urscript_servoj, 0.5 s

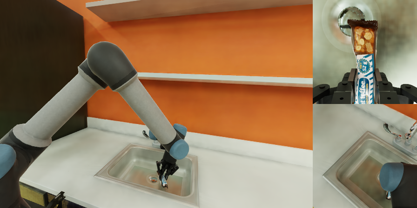R joints -229 -48 99 -126 -87 -79, 482 -335 -54, -13 22 -97, 48 -84 -26, 18. Camera -128 -468 456, 94 30 -17, 31 -95 5
servoj([-4.0007, -0.8318, 1.7195, -2.2025, -1.5229, -1.3860])
rq_move(202)

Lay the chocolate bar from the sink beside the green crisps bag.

servoj([-3.9945, -1.0525, 1.6987, -2.0755, -1.4265, -1.0224])
rq_move(255)
